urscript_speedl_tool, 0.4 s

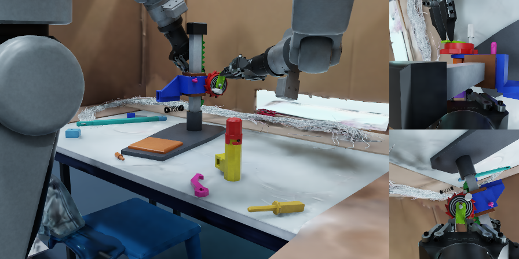R 78 111 1041, -56 25 79, -82 -30 -48, 19. L 19 139 1123, 45 86 26, -74 52 -44, 20. Camera 272, 0 24 97, 100 -1 0

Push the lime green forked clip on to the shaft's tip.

speedl(in_tool([0.001, 0.000, -0.001, 0.00, -0.01, -0.01]), a=5) # right
rq_move(169) # right
speedl(in_tool([0.001, 0.001, 0.000, 0.00, 0.00, 0.00]), a=5) # left
rq_move(255) # left
